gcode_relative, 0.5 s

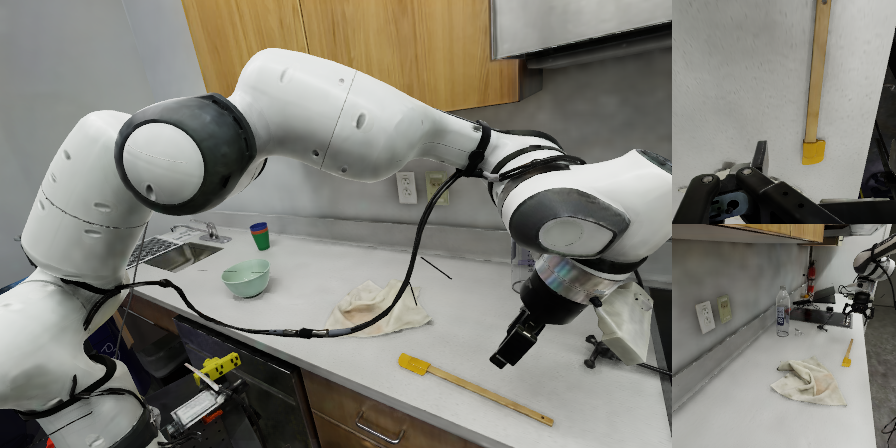R 569 -302 122, -9 46 -89, -98 -21 -1, 88. Camera 137 -555 541, 49 81 -32, 81 -56 -17

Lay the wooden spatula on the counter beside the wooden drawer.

G91 G1 X0.2 Y0.5 Z-0.5 A0.1 B0.0 C-0.1 S88.0
